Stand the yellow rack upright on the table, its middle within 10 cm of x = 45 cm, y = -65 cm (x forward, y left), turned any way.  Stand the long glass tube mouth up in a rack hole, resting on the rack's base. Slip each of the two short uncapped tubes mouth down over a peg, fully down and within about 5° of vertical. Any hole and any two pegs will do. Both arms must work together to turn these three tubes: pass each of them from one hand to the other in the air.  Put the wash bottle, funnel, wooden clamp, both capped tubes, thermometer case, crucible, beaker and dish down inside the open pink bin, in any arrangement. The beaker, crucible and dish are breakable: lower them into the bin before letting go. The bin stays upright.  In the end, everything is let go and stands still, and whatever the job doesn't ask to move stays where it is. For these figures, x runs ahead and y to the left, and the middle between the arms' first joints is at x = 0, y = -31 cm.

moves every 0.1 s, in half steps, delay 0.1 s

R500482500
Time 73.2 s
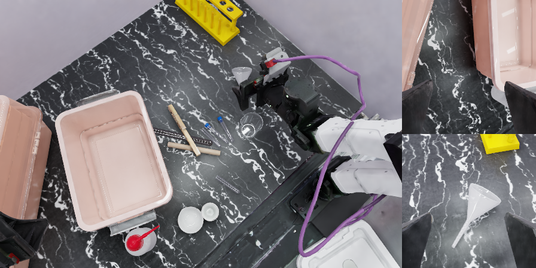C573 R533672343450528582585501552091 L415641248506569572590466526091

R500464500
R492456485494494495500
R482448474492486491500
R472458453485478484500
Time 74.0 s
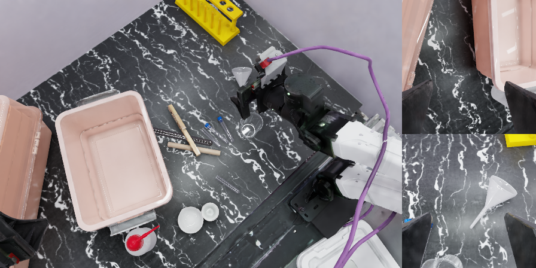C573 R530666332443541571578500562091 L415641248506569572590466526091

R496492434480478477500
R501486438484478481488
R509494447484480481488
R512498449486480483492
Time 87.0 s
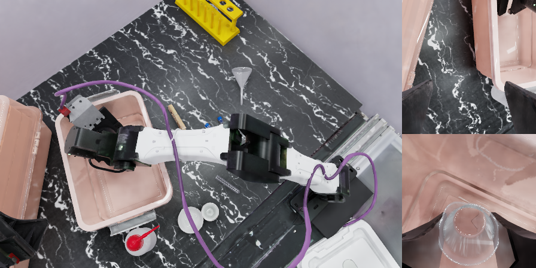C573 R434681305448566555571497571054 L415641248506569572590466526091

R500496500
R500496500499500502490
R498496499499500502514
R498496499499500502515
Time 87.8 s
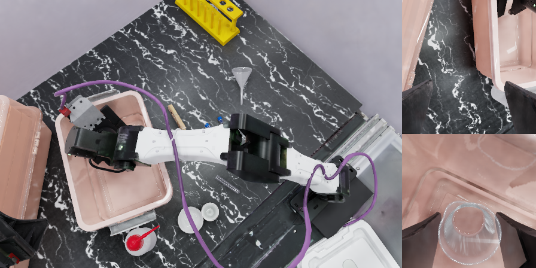C573 R435682305449566555571496571068 L415641248506569572590466526091

R494494500
R494476500 L523498501495506503478
R494458500 L547498503492514506478
R498430499502500504500 L573496504485520511484
R504414498502500504500 L590492503483526514500
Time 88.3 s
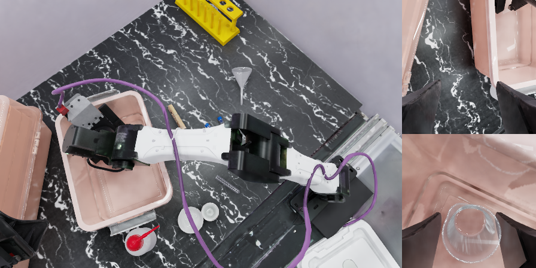C573 R433679305448566555571497571068 L418642249508571570591466524070

R511416496502500504500 L582488496484524515500
R518398497503498505500 L576486491484522515500
R520380498504498511500 L572486490483522517500
R523368498505498512500 L575486493483524517500
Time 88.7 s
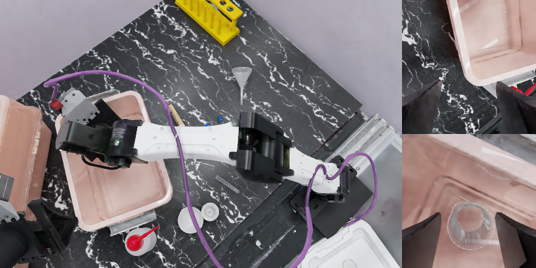C573 R434671305448565555571498571068 L433643250514577562595472514070

R518392500505498512500 L553480493487518515500
R526400506505498507500 L552478492490516515500
R536410513505496504500 L555476491489518517500
R547410519 L570478492487522518500
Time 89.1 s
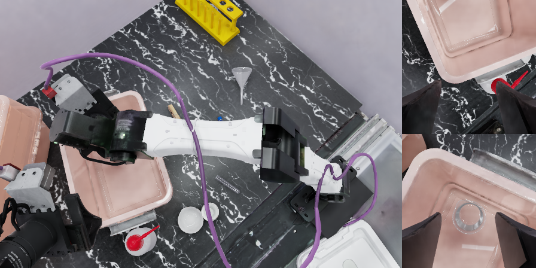C573 R436656304443561555570501571068 L443643250517583553597477505070

R540424518 L555476494493518515500
R553436530501494498500 L553480490491516513500
R567452544497494495500 L556482487488514514500
R583464557496492489500 L571482487487520515500
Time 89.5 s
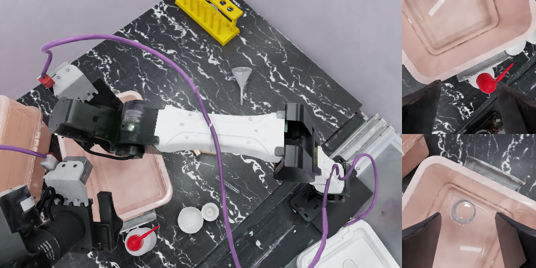C573 R440645306441559555569501572068 L454642250519587546598482493070

R567480544496492489500 L556484490490514512500
R571490534495488490500 L551490486488512511500
R577504524493484489500 L551496486487512512500
R591512525492482488500 L567498486484518513500
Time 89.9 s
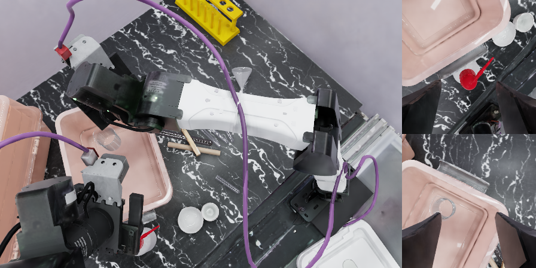C573 R451640313443562554568500573068 L465641249519590539598487483070

R566500525495486496500 L556498490488514511500
R566492522497486503500 L552500489487512512500
R566494512499482507500 L552504489488512514500
R583504508499480507500 L566506491487516515500
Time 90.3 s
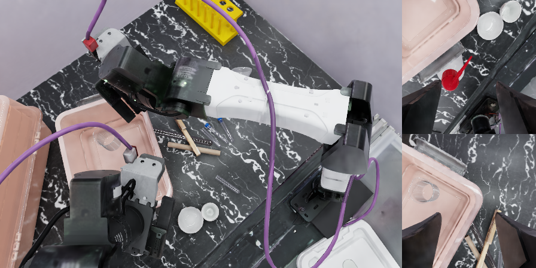C573 R463641317443566549565499576068 L476642248519593531595490472070

R560498509501484508500 L552504492490514512500
R558496512502486510500 L549510495490512512500
R555506510504484511500 L551514499491512513500
R576526507503484505500 L565520501490518515500
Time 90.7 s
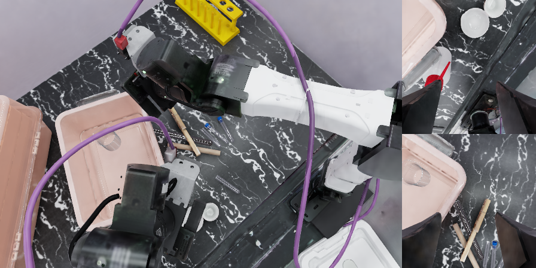C573 R474641318439565545560501580068 L486644246517596523592493462070

R559520508503488505500 L555516500492514512500
R552518510503488508500 L550522503495514512500
R550526509507488511500 L547528506497514513500
R569548509506488508500 L559536511497518513500
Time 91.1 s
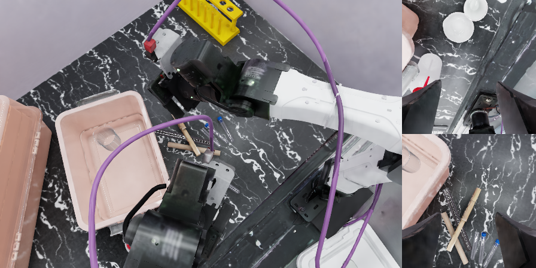C573 R485644319437564544557501582068 L497648246515598516587495452070

R553538509505492507500 L551528514499514510500
R541534511507492511500 L547534522503516508500
R532538514511494515500 L541540529505516507500
R547560516511496515500 L548552536506522508500
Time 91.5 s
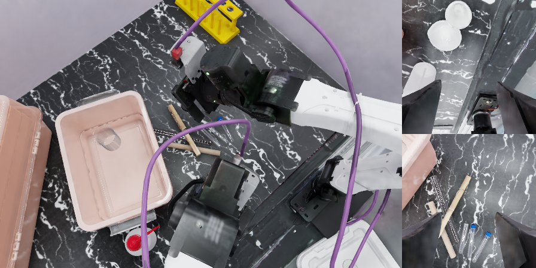C573 R495650320435562544556500583068 L505655245511599510582497443070

R544558516511498515500 L536566541505528507500
R527540515514498517500 L520562541507530504500
R511522515513496519500 L502552541509528502500
R505516512514496517500 L494546535507524501500
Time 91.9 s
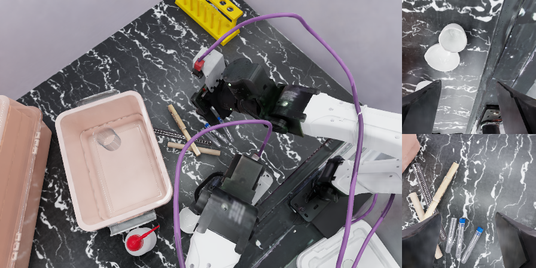C573 R503660321434559547557499582068 L511665249510599509575498434070

R504510511510498513500 L494536529504518501500
R502506507507498511500 L489534522504512501500
R500502506505496507500 L487530518503508500500
R503504503503496505500 L487528512503506500500
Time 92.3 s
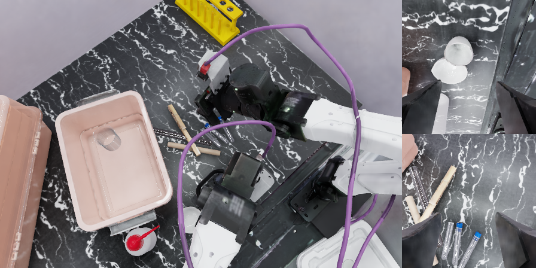C573 R503661322431554549557499582068 L511670252510599510569500427070

R504508501 L488526514503506500500
R506510500 L490526512
R506510500 L490526512
R503504500 L488526511501504498500
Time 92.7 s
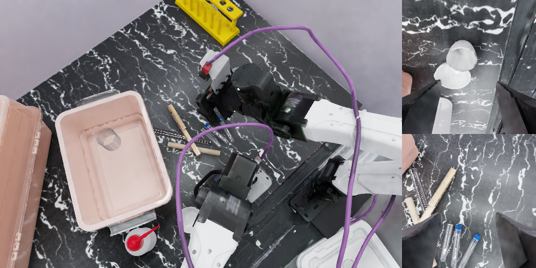C573 R503661323430552549557499582068 L510673253510599511567501426070

L489522509
L491516508
L495510506
L495508506
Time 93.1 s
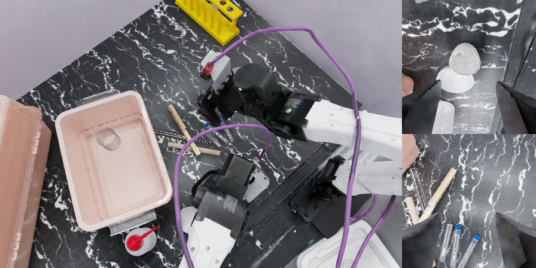C573 R503661323429551548556499583068 L509675254511599511566501425070

L495508503
L495508503
L494508500
L497506500
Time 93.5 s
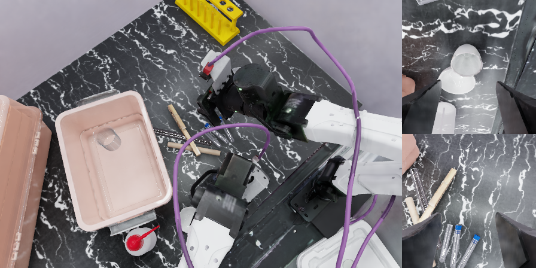C573 R503661323429551548556499583068 L509675254511599511566501425070

hold
R501504498
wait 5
L500518500
L497534500
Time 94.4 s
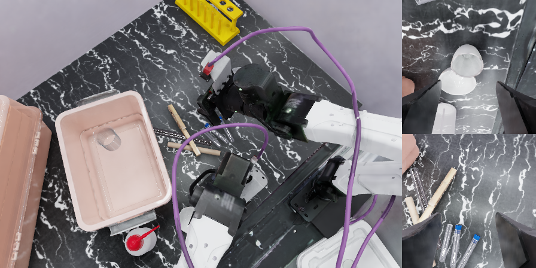C573 R503661323429551548556499583068 L509676254511599511566501425070

L497536500
L499536502
L500530506
L500528506
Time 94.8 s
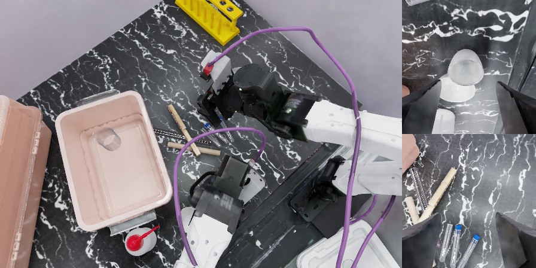C573 R503661323429551548556499583068 L508681253511599510566500425070

L500520506
L500518506
L500516506
L499518502
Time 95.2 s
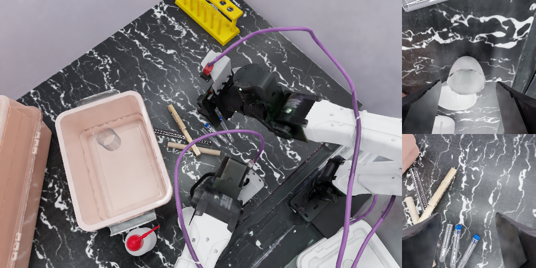C573 R503661323429551548556499583068 L509685254511599511566501425070

L500520503
L500520506
L502514507
L499510504
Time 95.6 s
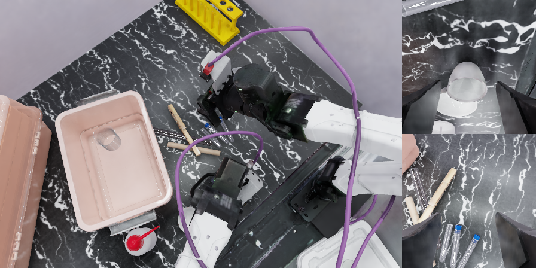C573 R503661323429551548556499583068 L509687254511599511566501425070

L499504502
hold
hold
hold
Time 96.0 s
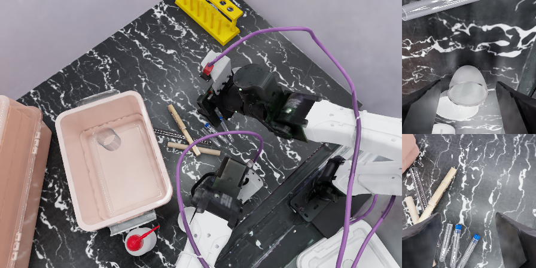C573 R503661323429552548556499583068 L509688255511599511566501425070

L497500500
L498498499
L500496500500500500466
L500496500500500500466
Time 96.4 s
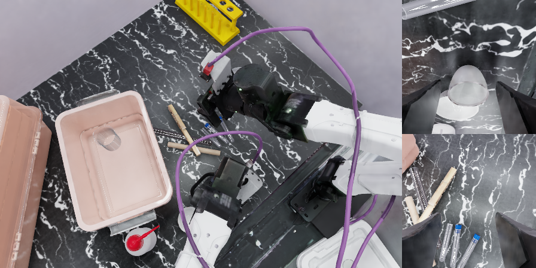C573 R503661323429552548556499583068 L509688255511599511566501425065

L500496500500500500476
L500496500500500500494
L500496500500500500494
L500496500500500500494
L500496500500500500504
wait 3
L500482500
L500466500
L498430506500494500500
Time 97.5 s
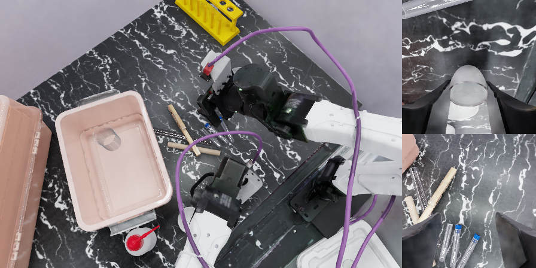C573 R503661323429552548556499583068 L509688254511599510566500425043

L497398513504486498500
L487364518508472497500
L477346515511458493500
L464334509514450493500
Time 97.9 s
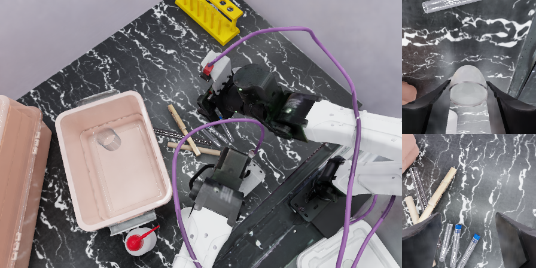C573 R503661323429552548556499583068 L508673258512598513571501430043

L456330502514444493500
L440342499515442495500
L429354497515442495500
L415394501511444496500
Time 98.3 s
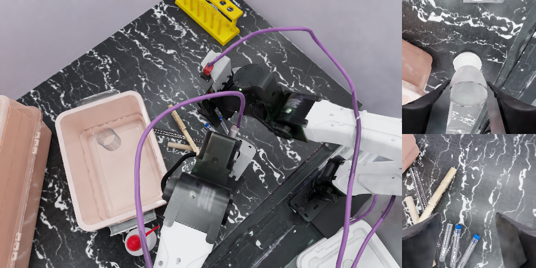C573 R503661323429552548556499583068 L503652262514596524584501446043

L408422509510448498500
L410446516507454498500
L412468520506458500500
L413480525506460500500
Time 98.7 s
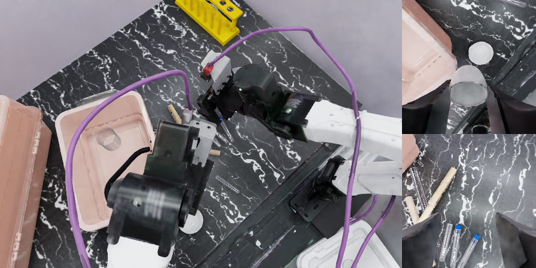C573 R503661323429552548556499583068 L489641264510595530595500468043

L413496528504462498500
L435498524503470500500
L440516525500472500500
L444532526497472500500
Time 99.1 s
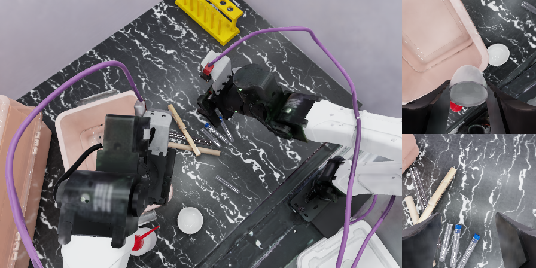C573 R503661323429552548556499583068 L476640267506595531599499484043

L431546528496466499500
L444542526496472499500
L453558521494470498500
L465570520493470499500
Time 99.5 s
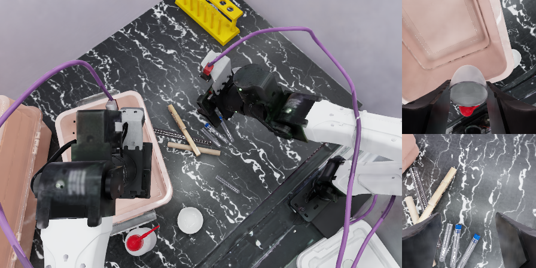C573 R503661323429552548556499583068 L466645268503596528600498497043

L463584516491466498500
L469564518494472500500
L479570516496472502500
L488574514496470505500
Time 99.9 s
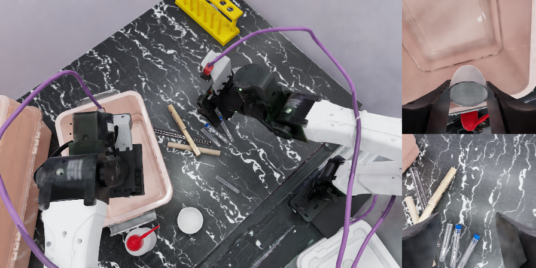C573 R503661323429552548556499583068 L461656268502598521599496510043

L494592508493466505500
L494572510495470506500
L499574510499472507500
L504568511501474508500
